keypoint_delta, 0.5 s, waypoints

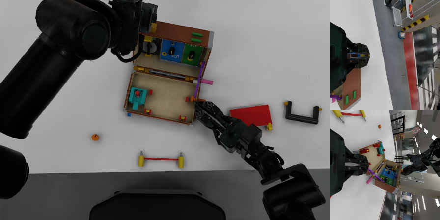R 109 807 157, -65 32 69, 72 -1 69, 0. L -39 687 396, 12 78 61, 98 0 -20, 9. Camera 843, 2 98 17, 100 -2 0

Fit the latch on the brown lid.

R500509496502507497502507497 L501502494491500501509500497
